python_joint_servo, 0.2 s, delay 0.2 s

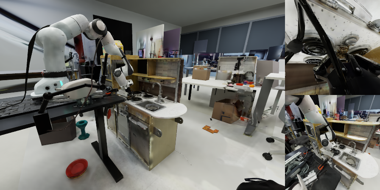R joints 18 58 -14 -108 139 149 -145, 604 54 28, 54 29 -79, -40 91 6, 38. Camera -49 -955 404, 60 74 -29, 78 -63 0
arm.servo_j([0.316, 1.007, -0.246, -1.889, 2.425, 2.597, -2.523])
arm.gripper.move(0.038)

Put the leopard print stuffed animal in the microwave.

arm.servo_j([0.310, 1.008, -0.241, -1.886, 2.404, 2.596, -2.512])
arm.gripper.move(0.000)
